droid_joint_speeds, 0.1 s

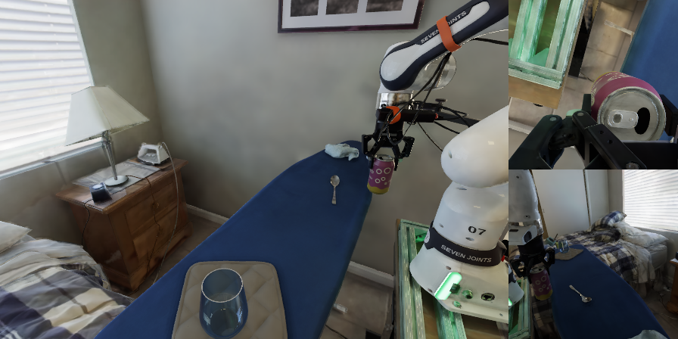R joints -32 -38 -22 -165 -11 119 32, 174 -207 119, -5 19 -98, 96 27 1, 63. Camera 207 597 454, 41 -80 -43, -89 -45 -1

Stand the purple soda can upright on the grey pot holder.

[0.24, 0.05, 0.22, -0.03, 0.25, 0.15, 0.30, 0.73]
